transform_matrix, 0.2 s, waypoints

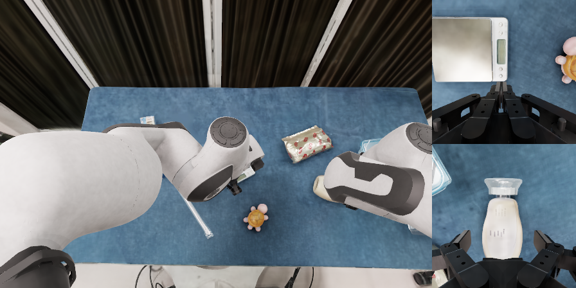R 373 -398 78, -1 0 -100, -94 35 1, 85. L 402 -56 60, -1 -1 -100, -89 -46 1, 1. Camera 179 -34 851, 40 1 -92, -2 -100 -2
right matrix: -0.348 -0.937 -0.007 0.373 -0.937 0.348 -0.002 -0.398 0.004 0.006 -1.000 0.078; gripper: 0.085
left matrix: 0.461 -0.887 -0.006 0.402 -0.887 -0.461 -0.006 -0.056 0.003 0.009 -1.000 0.060; gripper: 0.001

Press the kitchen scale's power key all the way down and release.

right matrix: -0.348 -0.937 -0.006 0.373 -0.937 0.348 -0.002 -0.398 0.004 0.005 -1.000 0.078
left matrix: 0.464 -0.886 -0.006 0.404 -0.886 -0.464 -0.002 -0.059 -0.001 0.007 -1.000 0.052; gripper: 0.000
